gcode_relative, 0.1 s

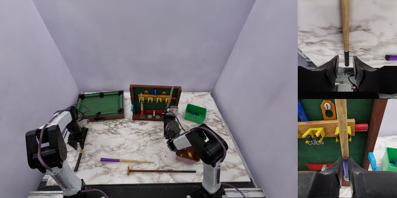R 456 -141 155, 99 -8 15, -8 -100 -3, 14. L 259 396 51, -10 1 -99, 2 -100 -1, 31. Camera -96 -5 840, 68 -2 -73, -2 -100 1

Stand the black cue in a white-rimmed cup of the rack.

T1 G91 G1 X0.0 Y0.0 Z0.0 A0.0 B0.0 C0.0 S0.0
T2 G91 G1 X1.1 Y0.2 Z-1.6 A0.1 B-0.3 C0.0 S31.5
